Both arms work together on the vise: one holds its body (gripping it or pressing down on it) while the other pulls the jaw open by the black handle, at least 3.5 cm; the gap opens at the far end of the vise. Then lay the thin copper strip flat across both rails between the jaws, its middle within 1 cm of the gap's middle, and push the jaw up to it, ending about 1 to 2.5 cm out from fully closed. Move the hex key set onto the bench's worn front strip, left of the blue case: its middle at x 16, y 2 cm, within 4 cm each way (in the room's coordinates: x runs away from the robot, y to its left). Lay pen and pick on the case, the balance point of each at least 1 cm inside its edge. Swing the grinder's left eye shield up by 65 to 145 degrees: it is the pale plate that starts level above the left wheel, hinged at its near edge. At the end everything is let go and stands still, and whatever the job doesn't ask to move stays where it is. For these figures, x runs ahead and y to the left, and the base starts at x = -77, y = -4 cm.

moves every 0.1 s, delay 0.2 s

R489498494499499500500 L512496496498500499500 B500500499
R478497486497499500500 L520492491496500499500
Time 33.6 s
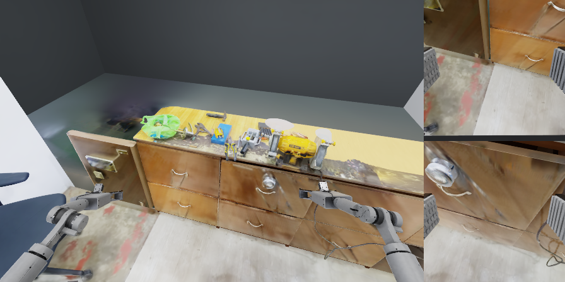C540 R611691386500567575600500501082e613638250 L391693384499569573600500501082e391637250 E500539

R462494478496499500500 L535487487494501498500e499499505
R449491472495498500500e476502487 L547482484492501497500e499499510
R444489470494497501500e481500489 L552479483492501497500
R444489470494497500500 L553478482492501496500
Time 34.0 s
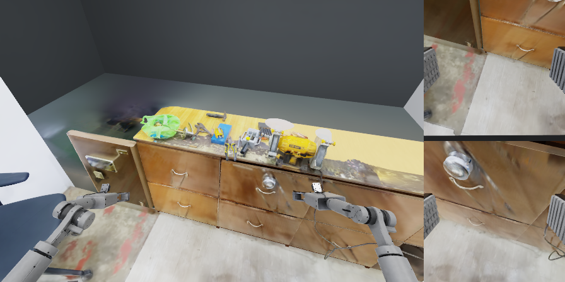C540 R595687378498571571600499503082e604638247 L406689377501576565600497501082e393637252 E500539

R443488470495498500500 L555479482491501496500e510498524
R441488469495497501500e477498494 L554479483491501496500e506496529
R441489469494497501500e484498498 L553478484492502497500
R444488470494497499500 L553478484492501497500
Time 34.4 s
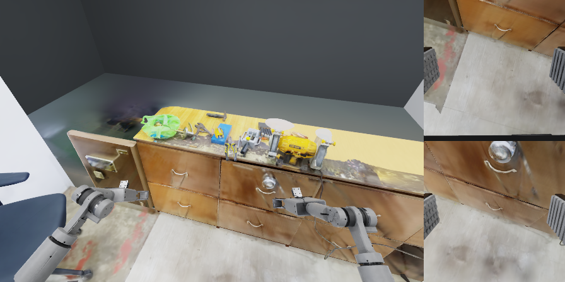C540 R571683364496576564600499507082e594638245 L430680369507585553600491501082e401636261 E500539

R442487470494497500500 L555478483492501496500e521492531
R443486471495496500500e510500532 L555478483491501496500e518490534
R445486472496496499500e481497520 L552478484492501497500
R442487471495497500500 L554478484492501496500
